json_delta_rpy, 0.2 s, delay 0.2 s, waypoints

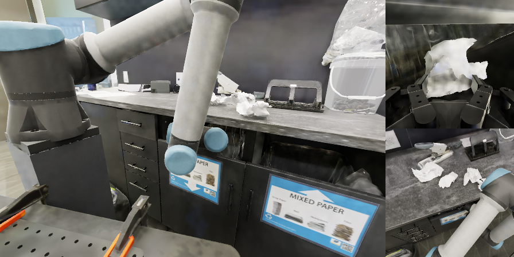R 516 -177 -125, 82 48 -30, -42 87 26, 64. Camera -152 -470 150, 83 46 -32, 49 -87 2

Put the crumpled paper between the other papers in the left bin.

{"arm": {"position": {"x": 14.8, "y": 4.6, "z": -9.3}, "rotation": {"roll": -4.5, "pitch": -1.8, "yaw": 0.1}, "grip": 0.29}}
